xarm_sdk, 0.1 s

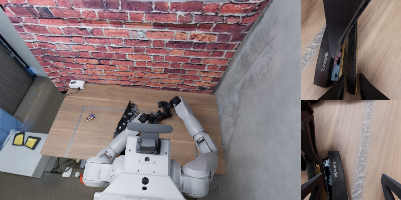R 591 -74 60, -10 64 -76, 99 16 0, 82. L 515 -54 35, 33 -55 -76, -86 -51 -1, 21. Camera -92 -10 1363, 52 2 -85, 7 -100 2
right.set_servo_cartesian([591.3, -74.3, 59.9, -179.9, -40.1, 99.2])
right.set_gripper_position(776)
left.set_servo_cartesian([514.7, -54.4, 35.4, -179.5, -40.2, -59.8])
left.set_gripper_position(199)

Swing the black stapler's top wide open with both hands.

right.set_servo_cartesian([589.2, -71.9, 56.9, -179.4, -40.1, 99.1])
right.set_gripper_position(772)
left.set_servo_cartesian([514.8, -54.3, 36.0, -179.7, -40.2, -59.8])
left.set_gripper_position(0)
